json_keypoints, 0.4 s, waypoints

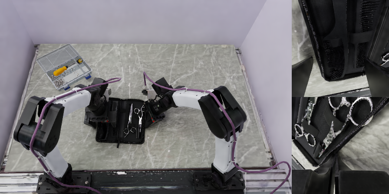R 248 -22 14, -7 60 -80, 41 -71 -57, 0. L 247 166 22, 8 -19 -98, -6 -98 18, 88. Camera -167 25 960, 51 -4 -86, -2 -100 4
{"right": {"points": [256.3, -93.8, 110.0, 244.1, -14.5, 20.2, 252.2, -28.7, 8.8]}, "left": {"points": [236.6, 188.3, 139.4, 243.1, 113.1, 31.7, 250.0, 218.9, 12.2]}}

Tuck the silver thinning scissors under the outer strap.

{"right": {"points": [269.9, -80.6, 146.6, 262.2, -1.7, 54.5, 274.3, -32.0, 35.3]}, "left": {"points": [227.7, 178.4, 162.5, 242.7, 123.5, 48.8, 247.2, 207.3, 40.2]}}
